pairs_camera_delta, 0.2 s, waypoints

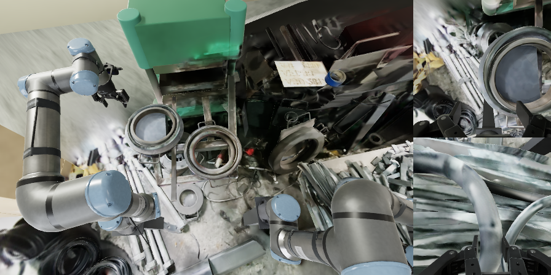R 802 499 805, 1 40 92, -42 -83 37, 38. L -432 -150 886, -3 50 87, 100 2 2, 87. Camera 1090, -2 -46 -89

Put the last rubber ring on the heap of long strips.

R: position x=+2 y=+21 z=+28 rotation rx=+0.0 ry=+0.2 rz=+0.5 grip=-38 | L: position x=+0 y=+0 z=+0 rotation rx=+0.1 ry=+0.0 rz=+0.0 grip=+1
